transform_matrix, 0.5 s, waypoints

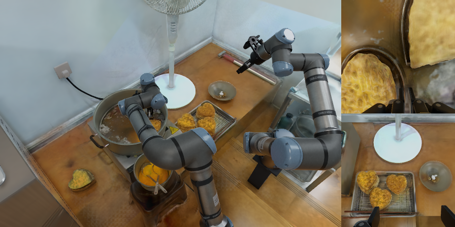R 373 -429 548, 49 -2 -87, 0 -100 3, 87. L 652 1 252, -1 0 -100, 70 -72 0, 10. Camera -78 540 1390, 45 -44 -78, -69 -72 0
right matrix: 0.873 0.002 0.488 0.373 0.015 -1.000 -0.023 -0.429 0.488 0.028 -0.872 0.548; gripper: 0.087
left matrix: 0.718 0.696 -0.005 0.652 0.696 -0.718 -0.002 0.001 -0.005 -0.002 -1.000 0.252; gripper: 0.010

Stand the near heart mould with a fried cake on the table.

left matrix: 0.716 0.698 -0.006 0.652 0.698 -0.716 -0.002 0.002 -0.006 -0.003 -1.000 0.244; gripper: 0.011
